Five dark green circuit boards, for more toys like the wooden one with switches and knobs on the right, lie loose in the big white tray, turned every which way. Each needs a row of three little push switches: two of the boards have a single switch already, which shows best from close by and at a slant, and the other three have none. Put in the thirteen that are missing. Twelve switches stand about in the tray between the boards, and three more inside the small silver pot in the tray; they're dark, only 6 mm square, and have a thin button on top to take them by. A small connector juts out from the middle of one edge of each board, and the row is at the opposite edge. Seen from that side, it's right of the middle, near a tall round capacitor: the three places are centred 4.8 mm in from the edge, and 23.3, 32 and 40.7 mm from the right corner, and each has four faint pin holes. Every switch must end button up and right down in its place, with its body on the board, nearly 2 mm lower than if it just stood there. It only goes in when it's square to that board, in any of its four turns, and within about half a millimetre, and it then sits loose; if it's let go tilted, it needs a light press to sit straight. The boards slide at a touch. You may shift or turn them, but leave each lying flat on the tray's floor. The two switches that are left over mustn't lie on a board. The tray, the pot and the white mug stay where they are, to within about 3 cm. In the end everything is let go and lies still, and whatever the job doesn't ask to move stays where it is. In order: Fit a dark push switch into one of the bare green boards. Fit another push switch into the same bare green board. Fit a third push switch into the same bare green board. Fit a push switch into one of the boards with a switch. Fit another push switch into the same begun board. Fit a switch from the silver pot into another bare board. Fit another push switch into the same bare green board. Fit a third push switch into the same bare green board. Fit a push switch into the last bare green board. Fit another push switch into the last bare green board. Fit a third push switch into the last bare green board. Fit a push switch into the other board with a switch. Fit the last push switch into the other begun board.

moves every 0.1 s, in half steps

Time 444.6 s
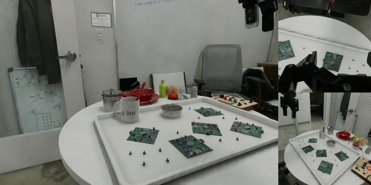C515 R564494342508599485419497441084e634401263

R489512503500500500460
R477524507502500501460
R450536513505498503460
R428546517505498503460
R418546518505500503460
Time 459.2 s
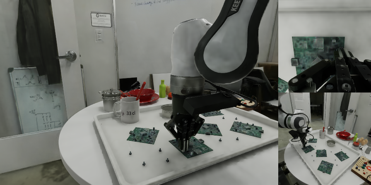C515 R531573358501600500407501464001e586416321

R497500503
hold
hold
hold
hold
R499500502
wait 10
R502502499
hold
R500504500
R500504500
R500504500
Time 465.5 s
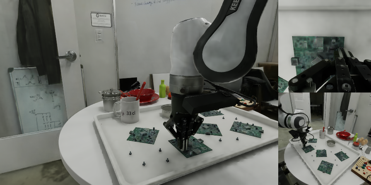C515 R530572359501600500407501463001e586416321

hold
hold
R499500502
R497502503
R497504503
R497504503
R497504503
R497504503
R497504503
R497504503
R497504503
R497504503
R497504503
R497504503
R497504503
R497504503
R497504503
R497504503
R497506503
R499504502
R499504502
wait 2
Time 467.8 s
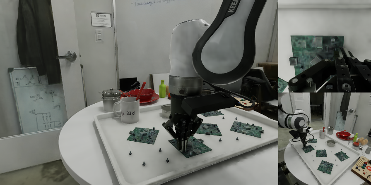C515 R530573359501600500407500463001e586417321

hold
R500500500
R500502500
R500504500
R500504500
R500504500
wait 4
R503480497500500500516
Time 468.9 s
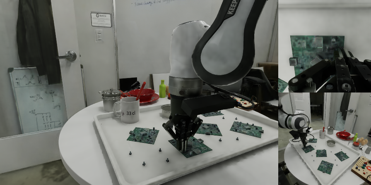C515 R530574359500600500407500463002e585417321

R505458494500500500516
R507444494500500500514
R510432491500500500505
R504442478
R497456470497498497500
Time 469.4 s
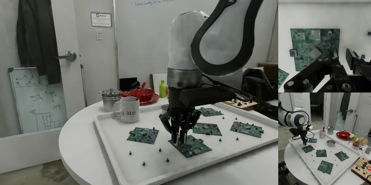C515 R528568360499600502407499463017e587414319

R476472455
R459484448497498497500
R451488448
R458490456
R465494467496500495500
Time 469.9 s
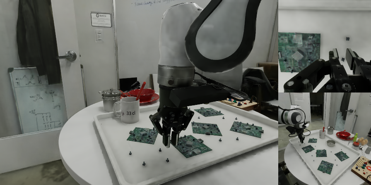C515 R519565353498600502408499461017e586414316

R472498475496502495500
R482500482496502495500
R490508486496502495500
R499514490496502495500
R502518491496502495500
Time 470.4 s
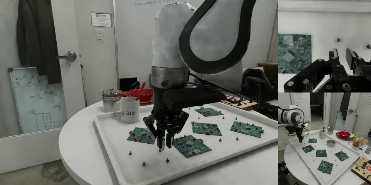C515 R516566351498600501408499461017e584415315

R504520493496502495500
R503520495496502495500
R501520496
R499516498
R499510498
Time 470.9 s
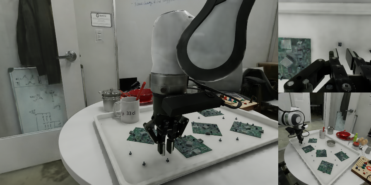C515 R516570351499600500408499461017e582417317

R499504498
hold
hold
hold
hold
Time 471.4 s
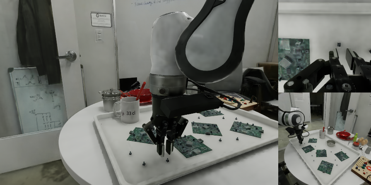C515 R516570351499600500408499461017e581417317

R504500499
R504500501
R504498501
hold
hold
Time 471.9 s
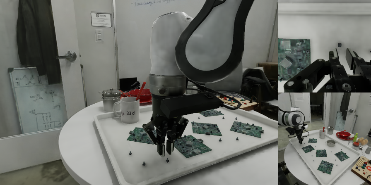C515 R516570351500600500408500461017e581417317

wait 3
R500504500
R499510498
R498512499
R501516498
R503520497
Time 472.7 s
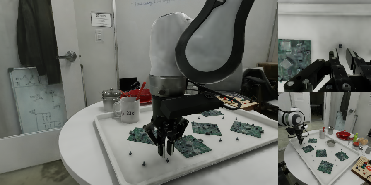C515 R517571350501600499408501461017e581417317

R503518497
R501514498
R498510499
R496506499
R496506499
R496506499
R496506501
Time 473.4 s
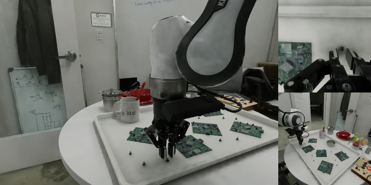C515 R517572350502600499408501461017e580418318

R496506501
R498504501
hold
hold
hold
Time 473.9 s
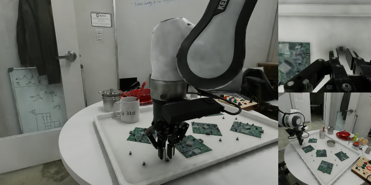C515 R517573350500600500408500462017e580419318

R502498499500500500483
R502498499500500500483
R502498499500500500486
hold
hold
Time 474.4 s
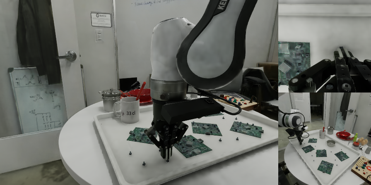C515 R517573350500600500408500462001e580418318

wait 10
R503476497
R505456496
R507442496
R508434493
R519450501
R528470510
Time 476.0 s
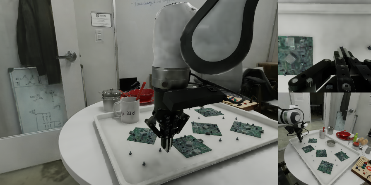C515 R517566351499600502408500462001e584414315

R547488530495502497499
R556500542495502497499
R557504545
R544502537
R534500530
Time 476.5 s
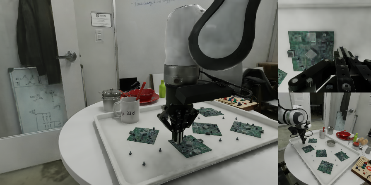C515 R527566359501600501407501464001e588413317

R524498524
R515496516
R507504510
R502510506
R499516502
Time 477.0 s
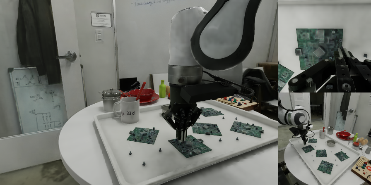C515 R530566361501600501407501464001e589413318

R496520501
R497526503
R495530504
R493528504
R491524505
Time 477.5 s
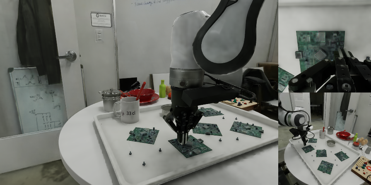C515 R531568361501600501407501464001e588414319

R491518505
R489514505
R489512505
R489512505
R489512505
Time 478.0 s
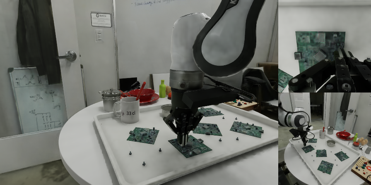C515 R530569361500600500407500463001e588415320

R489510505
R491506505
R495502504
hold
hold
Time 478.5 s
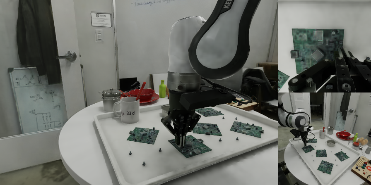C515 R529571361500600500407500463001e586416321

R502496499
R503496497
R503498497
R503498497
R503498497
R503498497
R504498499
R504498499
hold
R501500498
R501502498
hold
R501504498
R502506499
R502506499
R500508500
R499510498
R499510498
R499512498
R500512500
R498512501
R498510501
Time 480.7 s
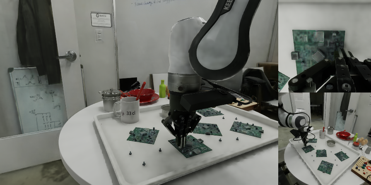C515 R530572361500600500407500463001e586416321

R496510501
R496508501
R496508501
R496508501
R497506503
R497504503
R497502503
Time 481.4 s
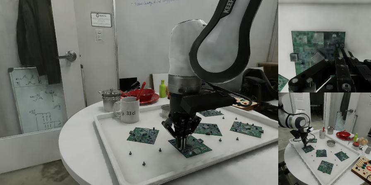C515 R530573361500600500407500463001e585417321

R497500503
R497498503
hold
hold
hold
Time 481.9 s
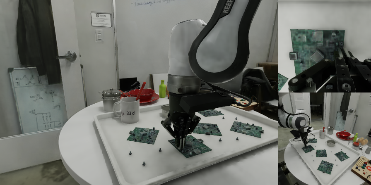C515 R529573361500600500407500463001e585417322

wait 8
R502500499
R502502499
hold
R502504499
R500504500
R500504500
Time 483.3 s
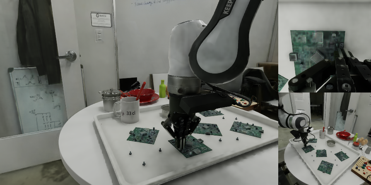C515 R529573361500600500407500463001e585417322

hold
hold
hold
hold
R503480497500500500516
R508458493500500500516
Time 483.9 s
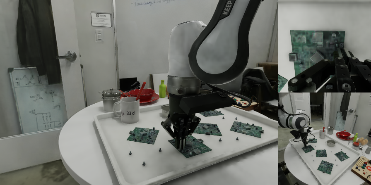C515 R529573361500600500407500463007e585417322

R510444493500500500514
R514432490500500500505
R500442487500506500500
R490458486498514499500
R462474491498522499500
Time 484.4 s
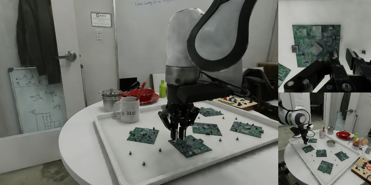C515 R527566362500600501406501466017e587414319

R441486493496524499500
R430492498496524501500
R440500501496520499500
R449506505496516499500
R460508506496512499500
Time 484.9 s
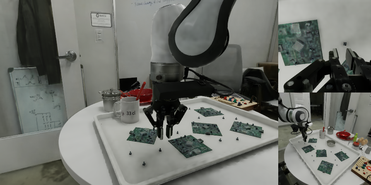C515 R516564362500600501403500477017e584416318

R470508505496508499500
R482514501496506499500
R491518498
R497522497
R499522496
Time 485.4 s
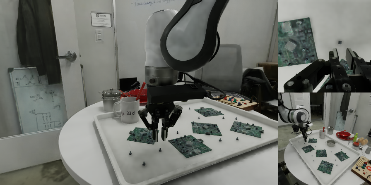C515 R514567363500600501402501479017e581418319

R497522497
R497520497
R496516499
R494510500
R494504500
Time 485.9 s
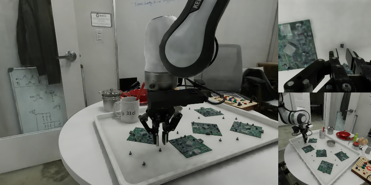C515 R514570362502600500402502479017e580420320

R494502500
R494500500
R494500500
hold
hold
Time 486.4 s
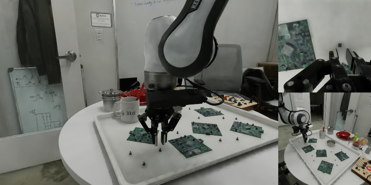C515 R513570363500600500402500481017e579420320

hold
hold
hold
hold
hold
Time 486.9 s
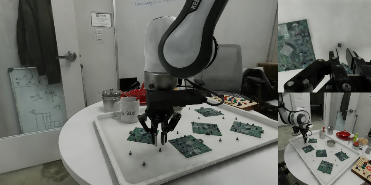C515 R513570363500600500402500480017e579420321

hold
hold
R500506500
R498512501
R498512501
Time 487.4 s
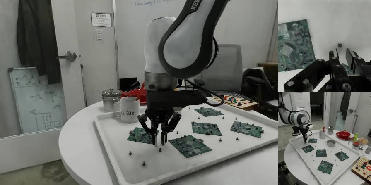C515 R513571362500600499402500480017e579421321

R501514498
R503516497
R503512497
R501508498
hold
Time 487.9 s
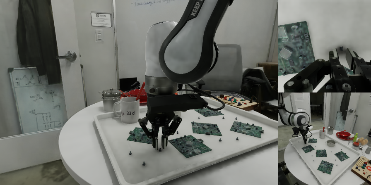C515 R514573362500600499402500480017e578422321

hold
hold
hold
R502498499502500499483
R502498499502500499483
R502498499502500499486
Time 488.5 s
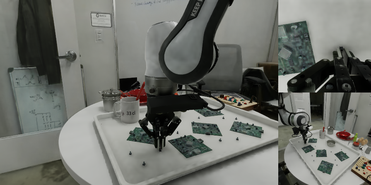C515 R514573362500600500402500480003e578422321

hold
hold
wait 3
R504478499
R505456496
R507442496
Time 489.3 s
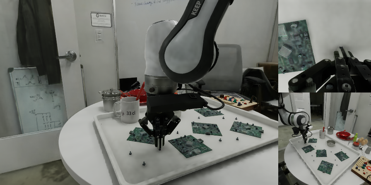C515 R513572363499600501402500479001e578421321

R510432493
R526446490497494497499
R539464490497488497499
R562482492494480495499
R576492496494474495499
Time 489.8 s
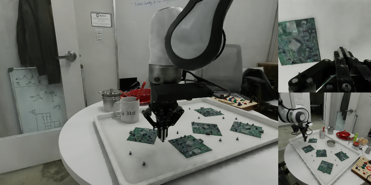C515 R517566363499600501403500475001e583416318

R577496500495474497499
R559492501498478499499
R544490499498484501499
R534488496499486502499
R524488495499488502499
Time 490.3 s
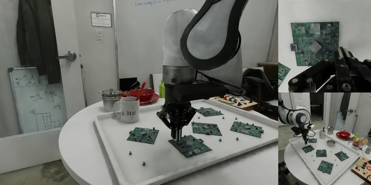C515 R527567364501600500406501466001e587415319

R515496495499492502499
R510502497501494502499
R503508497
R501512498
R500516500
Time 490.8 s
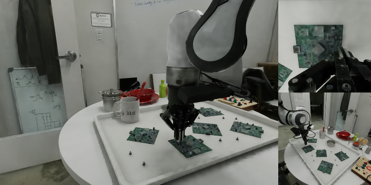C515 R529568363500600501407501464001e587414319

R501522502
R499520502
R499518504
R497512505
R497508505
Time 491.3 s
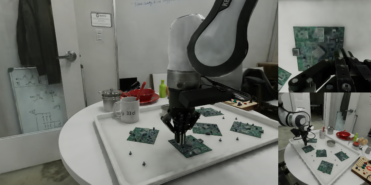C515 R529570362500600500407500464001e586415320

R495506506
R495504506
R495504506
R495504506
R497504505
R497502505
hold
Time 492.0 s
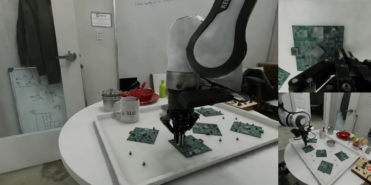C515 R529570363500600501407500463001e586416321

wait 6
R499500496
R499502496
R499504496
R499504498
R499506498
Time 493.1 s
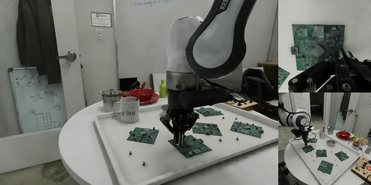C515 R529571363500600500407500463001e586416321

R499506498
R498506499
R498506499
R498508501
R496508501
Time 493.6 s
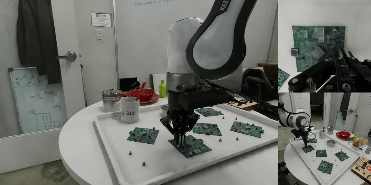C515 R529571363500600500407500463001e586417321

R496508501
R496508501
R496506501
R497504503
R497502503
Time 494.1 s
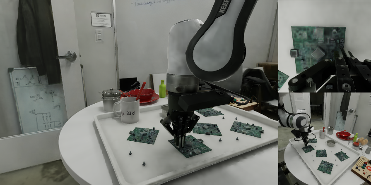C515 R529572363500600500407500463001e585417322

R497502503
hold
hold
hold
hold
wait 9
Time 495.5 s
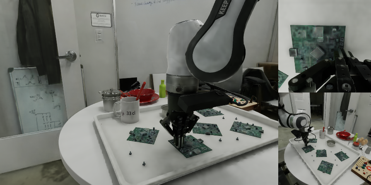C515 R528573363500600500407500463001e585417322

hold
hold
hold
hold
R500502500
hold
R500504500
R500504500
R500506500
R500504500
R500504500
hold
hold
hold
R498504501
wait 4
R503480497498500501516
R507460494498500501516
